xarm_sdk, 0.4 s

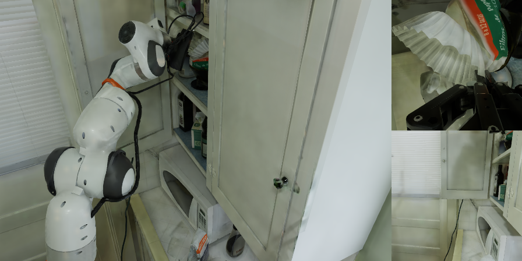R 796 22 812, 87 -19 -45, -42 20 -89, 7. Camera -285 -455 1235, 77 32 -55, 38 -93 0
arm.set_servo_cartesian([795.7, 21.8, 812.4, -117.0, 5.8, -105.0])
arm.set_gripper_position(65)

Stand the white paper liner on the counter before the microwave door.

arm.set_servo_cartesian([743.8, 12.5, 827.5, -120.2, 3.3, -105.4])
arm.set_gripper_position(0)
